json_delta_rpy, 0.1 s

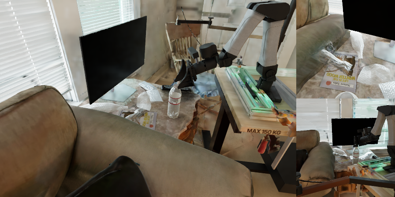R 412 128 210, 86 36 -36, 38 -93 -3, 73. Camera 305 924 638, 27 -79 -55, -95 -32 0

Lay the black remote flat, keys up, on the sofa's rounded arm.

{"arm": {"position": {"x": -6.9, "y": -3.4, "z": 8.9}, "rotation": {"roll": 0.0, "pitch": 0.2, "yaw": 0.0}, "grip": 1.00}}
